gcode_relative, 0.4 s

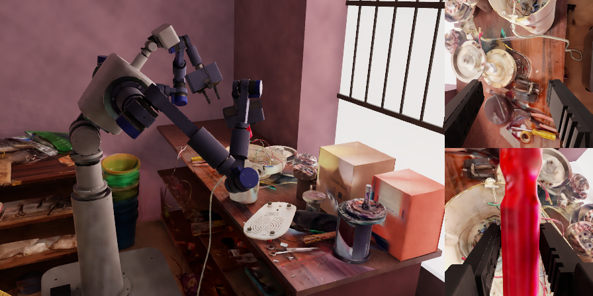R 479 -166 333, 42 52 -74, 89 -37 25, 24. L 423 76 408, 32 -32 -89, -94 -1 -34, 42. Camera -243 -1652 849, 36 87 -34, 93 -38 0

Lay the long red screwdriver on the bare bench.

T1 G91 G1 X-19.8 Y103.7 Z-6.0 A-6.7 B-2.2 C15.6 S0.0
T2 G91 G1 X-1.3 Y-4.4 Z0.8 A0.3 B0.0 C-0.7 S40.9
